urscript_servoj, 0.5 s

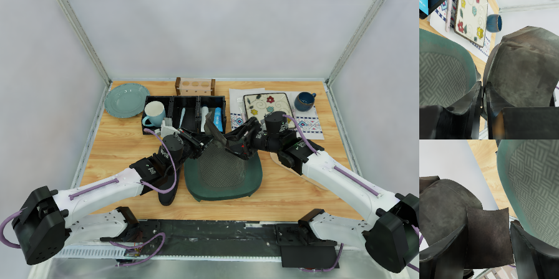R joints 33 69 47 -11 -20 86, 254 -32 216, 47 71 -52, -40 -35 -85, 45. L joints -48 66 34 14 -18 -82, 275 32 212, 84 -46 -30, 14 -35 93, 6. Camera -112 13 856, 51 2 -86, 2 -100 -1
servoj([0.5674, 1.2076, 0.8275, -0.1860, -0.3537, 1.5013]) # right
rq_move(119) # right
servoj([-0.8294, 1.1452, 0.6004, 0.2460, -0.3130, -1.4266]) # left
rq_move(237) # left

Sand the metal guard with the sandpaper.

servoj([0.5732, 1.3469, 1.0150, -0.2241, -0.3608, 1.4947]) # right
rq_move(255) # right
servoj([-1.0390, 1.1618, 0.6177, 0.2408, -0.5155, -1.4815]) # left
rq_move(255) # left
